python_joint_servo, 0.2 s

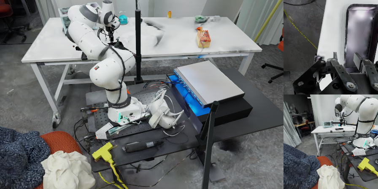R joints 125 -62 120 -82 62 120 55, 80 756 116, 0 17 -99, -1 99 17, 41. Camera -73 -768 888, 20 71 -68, 96 -27 0
arm.servo_j([2.180, -1.085, 2.101, -1.429, 1.077, 2.103, 0.952])
arm.gripper.move(0.041)

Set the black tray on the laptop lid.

arm.servo_j([2.152, -1.113, 2.117, -1.379, 1.092, 2.113, 0.951])
